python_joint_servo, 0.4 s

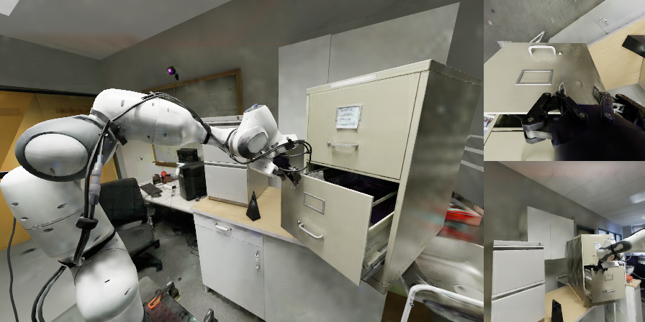R joints -10 -10 -19 -117 -4 138 2, 549 -312 383, 45 -23 -86, 47 88 1, 65. Camera -84 -493 639, 81 53 -24, 54 -84 -5
arm.servo_j([-0.179, -0.181, -0.324, -2.045, -0.067, 2.408, 0.027])
arm.gripper.move(0.065)

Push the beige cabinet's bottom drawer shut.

arm.servo_j([-0.180, 0.069, -0.349, -1.836, 0.059, 2.563, -0.058])
